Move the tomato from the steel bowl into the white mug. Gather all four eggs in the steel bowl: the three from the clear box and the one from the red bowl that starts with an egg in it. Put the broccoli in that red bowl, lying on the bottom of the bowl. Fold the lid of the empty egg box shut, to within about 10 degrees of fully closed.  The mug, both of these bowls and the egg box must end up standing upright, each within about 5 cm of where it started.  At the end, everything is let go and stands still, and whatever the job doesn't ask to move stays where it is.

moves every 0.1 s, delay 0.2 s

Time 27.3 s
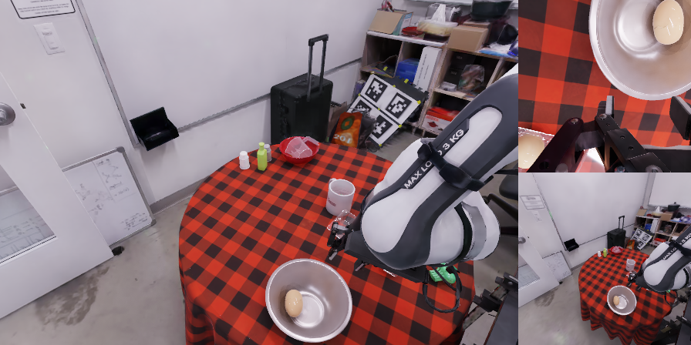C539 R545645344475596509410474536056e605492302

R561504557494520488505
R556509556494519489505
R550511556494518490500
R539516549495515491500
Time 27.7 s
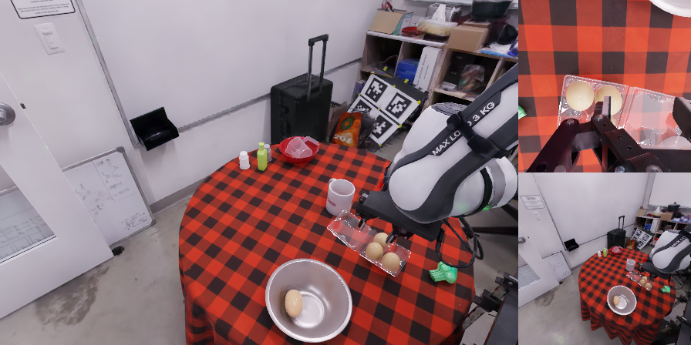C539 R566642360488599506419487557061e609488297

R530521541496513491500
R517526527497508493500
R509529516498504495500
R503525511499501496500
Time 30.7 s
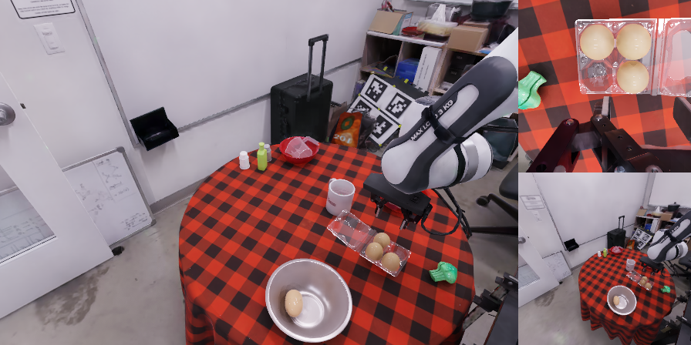C539 R582650374500600499431501573062e603495306

hold
R498517502
R496534504500499500500
R497545504
R500552506500498499500
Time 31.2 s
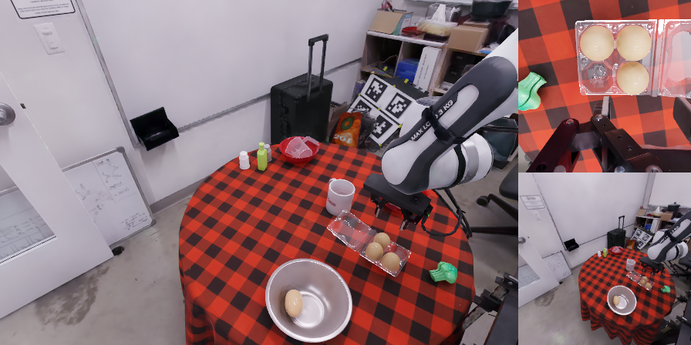C539 R582651374500600500431500573062e603496307

R500547508
R499541509
R498531509
R497524508
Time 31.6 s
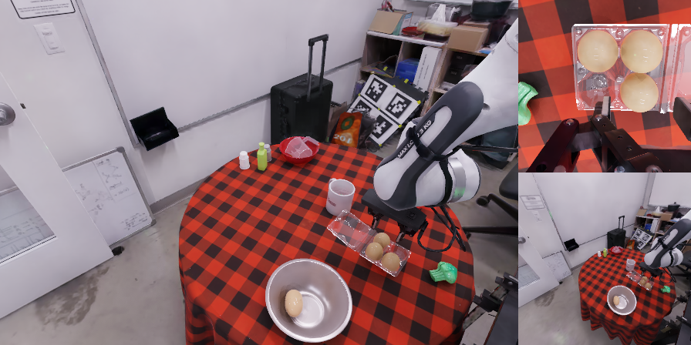C539 R582662373500600500430500571062e599502313

R498520506
R499518503
R500515503
R500512503
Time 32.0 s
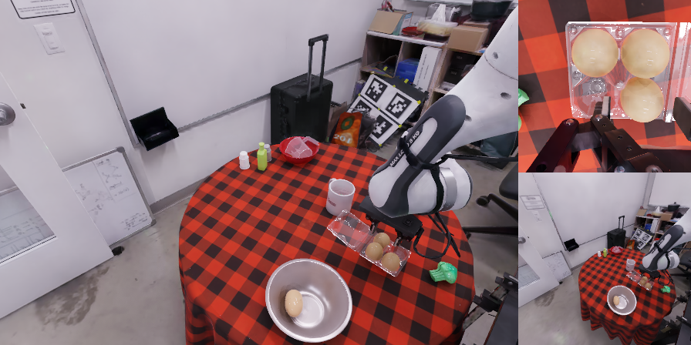C539 R582667373500600500430500571062e598506316

R499510504
R499509505
R499509505500500500460
R499509505500500500460
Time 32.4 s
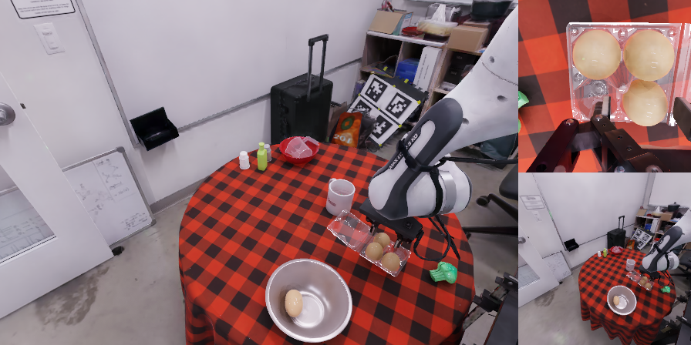C539 R582668373500600500430500571062e597507317

R499508504500500499460
R499507503500500499460
R500504501500500499460
R500504501500500499460
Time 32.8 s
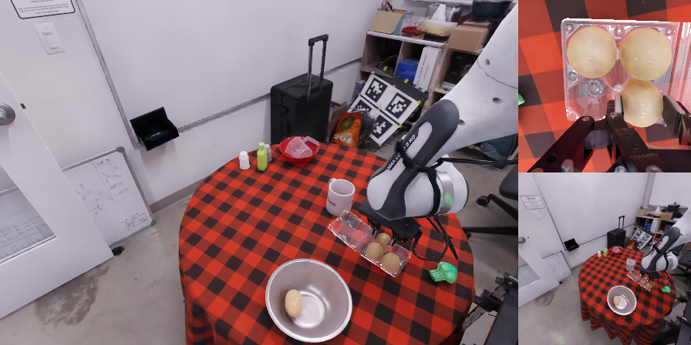C539 R582669374500600500430500571041e597508318

R500504501500500499460
R500504501
R500504501
R500504501
R500504501
R500504501
R500504501
R500504501
R500504501
R500504501
R500504501
R500504501
R500504501
R502496497
R504489494
R504477494
R504466493
R502449490
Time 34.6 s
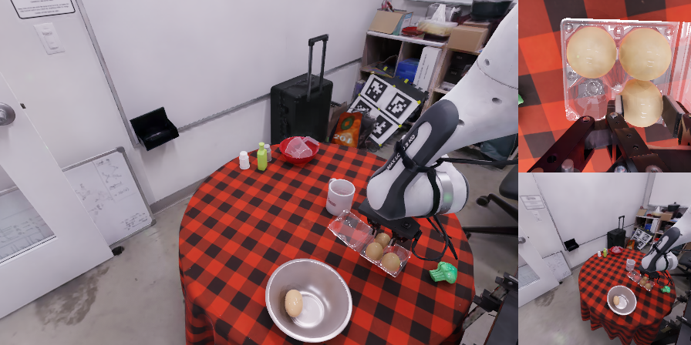C539 R582669374500600500430500571041e597507318

R499437484
R487434471497499500490
R476437459497497500490
R458453440497493500490
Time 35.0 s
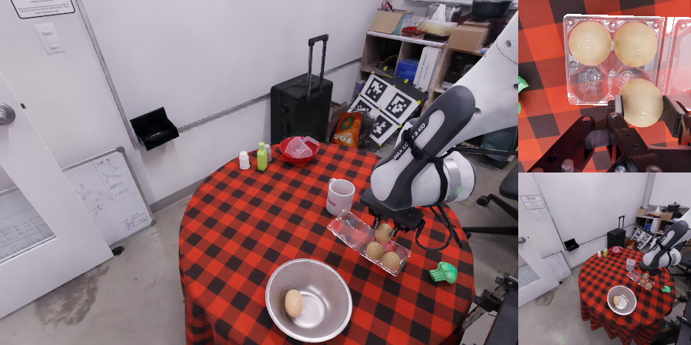C539 R581659376500600502429499570041e598502311

R446467427497490499490
R439482423498486499490
R438491425498483498490
R440497432499481498490
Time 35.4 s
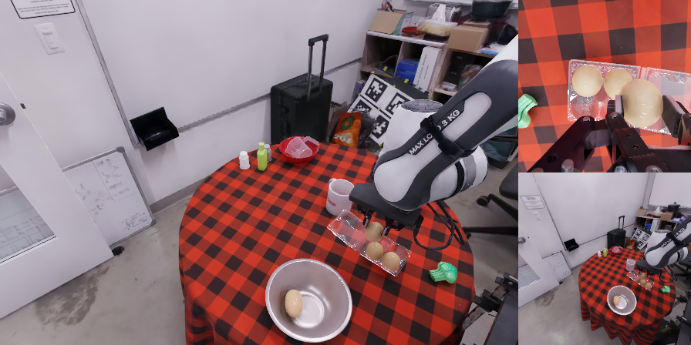C539 R566647363498600501422498563041e601493299

R440500438499480498490
R443506445500480498490
R445513449500480497490
R456524459500483497490
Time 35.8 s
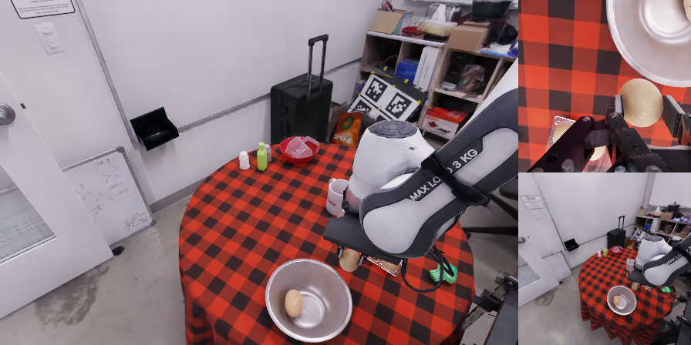C539 R544646343498600500410498544041e597493291

R465533467500485496490
R480541482500488497490
R490545495501490497490
R499541504501493498490
